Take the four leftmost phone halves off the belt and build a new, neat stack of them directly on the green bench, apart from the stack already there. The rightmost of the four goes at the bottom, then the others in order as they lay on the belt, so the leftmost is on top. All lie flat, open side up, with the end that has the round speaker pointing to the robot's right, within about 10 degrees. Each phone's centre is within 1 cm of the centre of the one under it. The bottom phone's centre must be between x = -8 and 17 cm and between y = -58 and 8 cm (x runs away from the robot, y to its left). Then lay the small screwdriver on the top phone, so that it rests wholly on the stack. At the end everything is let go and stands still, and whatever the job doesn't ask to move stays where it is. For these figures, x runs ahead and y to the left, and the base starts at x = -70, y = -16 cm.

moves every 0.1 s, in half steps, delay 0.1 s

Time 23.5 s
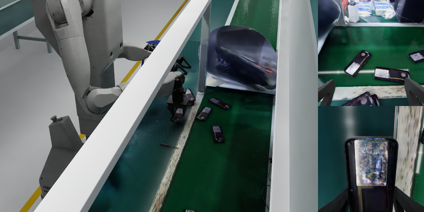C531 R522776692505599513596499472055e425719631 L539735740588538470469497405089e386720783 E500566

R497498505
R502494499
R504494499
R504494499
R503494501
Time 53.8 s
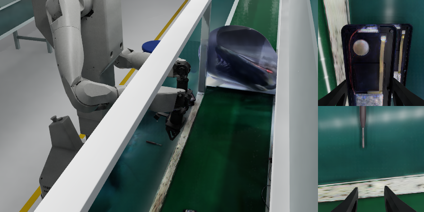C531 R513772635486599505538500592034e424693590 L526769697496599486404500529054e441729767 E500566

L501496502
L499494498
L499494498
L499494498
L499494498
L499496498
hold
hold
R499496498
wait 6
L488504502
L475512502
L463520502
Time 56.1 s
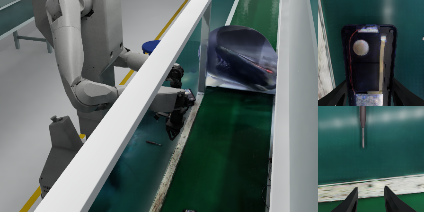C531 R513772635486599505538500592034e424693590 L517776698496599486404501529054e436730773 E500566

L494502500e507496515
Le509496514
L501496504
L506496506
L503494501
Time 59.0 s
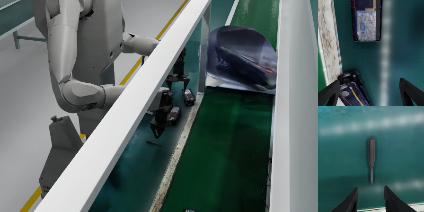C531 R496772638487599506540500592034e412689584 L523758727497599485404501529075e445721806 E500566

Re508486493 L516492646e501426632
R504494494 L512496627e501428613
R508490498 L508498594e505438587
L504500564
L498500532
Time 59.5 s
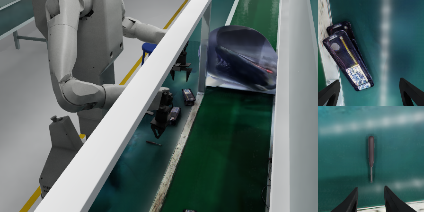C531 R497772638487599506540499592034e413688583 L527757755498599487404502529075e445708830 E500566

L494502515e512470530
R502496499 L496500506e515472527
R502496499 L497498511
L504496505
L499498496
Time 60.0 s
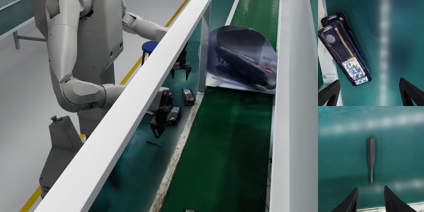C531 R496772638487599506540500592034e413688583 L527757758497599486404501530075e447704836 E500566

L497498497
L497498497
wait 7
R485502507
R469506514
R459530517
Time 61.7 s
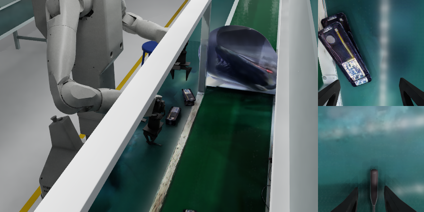C531 R488784642486599506540500592034e409691584 L527757757497599486404501529075e447704836 E500566

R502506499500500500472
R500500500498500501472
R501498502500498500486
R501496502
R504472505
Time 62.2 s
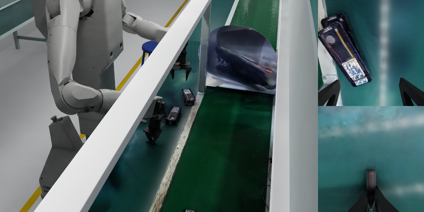C531 R488785641487599506540500592010e409692585 L527757757497599486404501529075e447704836 E500566

R504450507
R520428542500514500491
R539416563499532498491
R547432586501548497491
R543452600503558497491
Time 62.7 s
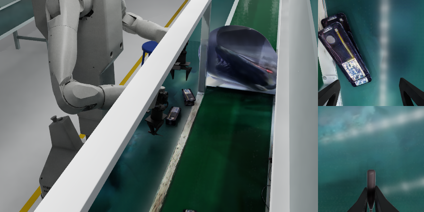C531 R493772649487599507555502583010e412693586 L527757757497599486404501529075e447704836 E500566

R534470592502564499491
R522482586503564501491
R520488582503564501491
R524486580503564501491
R529486581503564501491
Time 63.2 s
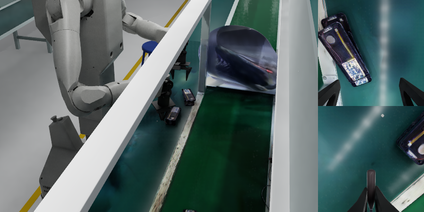C531 R502766669495599513593500537010e418702598 L527757757497599486404501529075e447704836 E500566

R531488582503566501491e526534559
R532492591503564501491e527538571
R539492593500562500491
R533498594502544499491
R528502587504526499491
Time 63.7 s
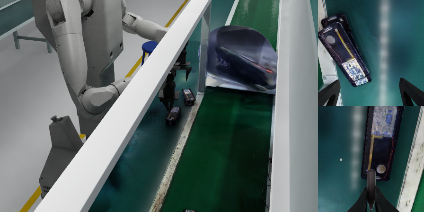C531 R511764688502599513598500480010e424712615 L527757757497599486404501529075e447704836 E500566

R522508560502512499491e493542595
R508520550503506503491e491532576
R493520538504498505491
R495514516
R498506501
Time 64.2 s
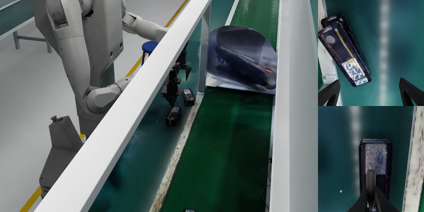C531 R515767701504599514596500472010e424720632 L527757757497599486404501529075e447704836 E500566

Re492504513
Re494504513
R497498503
R494498508
R496498506
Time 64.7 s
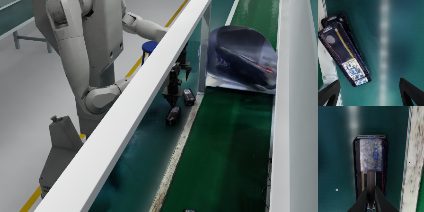C531 R516767699505599513596499471010e423721633 L527757757497599486404501529075e447704836 E500566

hold
hold
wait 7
R503508501
R506520504
R504528507
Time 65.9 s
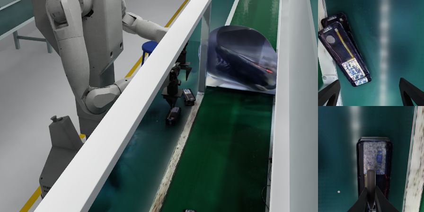C531 R516769700504599514596500472010e423721634 L527757757497599486404501529075e447704836 E500566

R504526507e481514544
R503518503e479514545
R497514509
R492506513
hold
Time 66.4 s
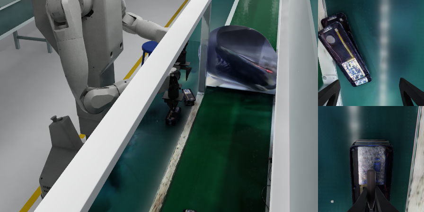C531 R517775701504599514596500472010e420724641 L527757757497599486404501529075e447704836 E500566

R504496499
R504494499
R502494499
R502496499
R501496497
R502496499
hold
hold
hold
R500496500
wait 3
R500496500500502500518
R500496500500502500518
R500494500500500500515
R500492500e489504525
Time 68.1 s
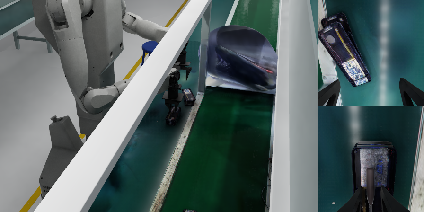C531 R516775701504599514596501471026e420724641 L527757757497599486404501529075e447704836 E500566

R499468498e488504521
R494444506506500500500
R488438508512498498500
R497444490513500496500
R498464480510502497500
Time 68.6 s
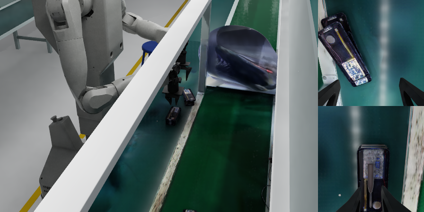C531 R517764702506598519596500472026e419725643 L527757757497599486404501529075e447704836 E500566

R491482484e480502502
R489496497e484502509
R489500506
R494496508
R497496503
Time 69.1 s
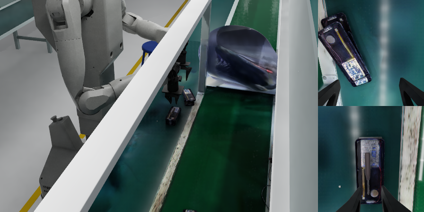C531 R517762698507597521596500471026e416725642 L527757757497599486404501529075e447704836 E500566

R497496503
R499496503
R499496503
hold
hold
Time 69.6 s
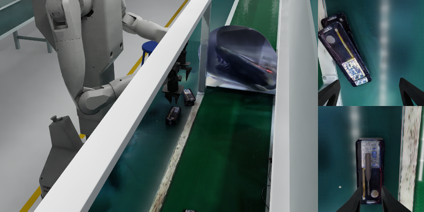C531 R517761698507597521596500471026e416725642 L527757757497599486404501529075e447704836 E500566

hold
hold
hold
hold
hold
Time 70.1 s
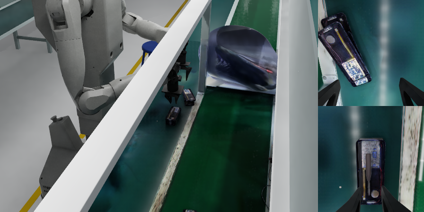C531 R517761698507597522596500471026e416725642 L527757757497599486404501529075e447704836 E500566

hold
hold
hold
hold
hold
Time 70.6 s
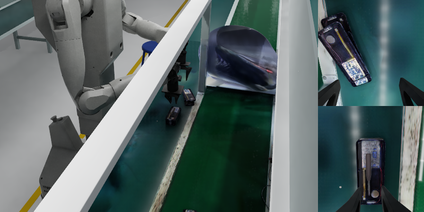C531 R517761698506597522596500471026e416725642 L527757757497599486404501529075e447704836 E500566

done
